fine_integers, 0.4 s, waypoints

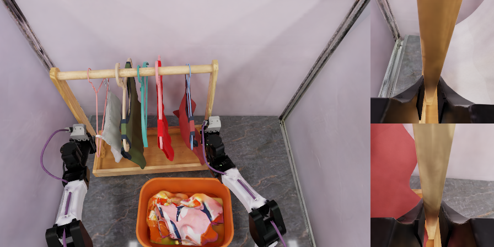R 543 -103 250, 98 8 -16, 8 -100 2, 17. L 497 412 236, 96 6 -26, 7 -100 3, 17. Camera -4 6 1178, 52 -1 -85, 0 -100 1
54274,-10317,25032,-23642,-1150,-20065,1692,49653,41244,23636,-24751,-1203,-19048,1725

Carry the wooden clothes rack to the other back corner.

53411,-17400,28076,-23182,-865,-20712,0,50342,34673,28680,-23033,-745,-20810,0
